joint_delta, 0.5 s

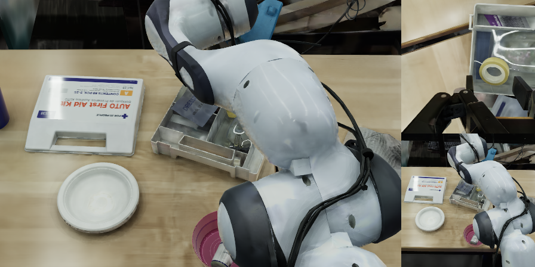R joints -6 36 -3 -66 -11 99 -55, 706 -151 82, -8 -20 -98, -76 65 -7, 52. Camera -16 208 900, 60 -23 -77, -37 -93 -1

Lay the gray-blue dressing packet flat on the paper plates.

R487446580428458540093527
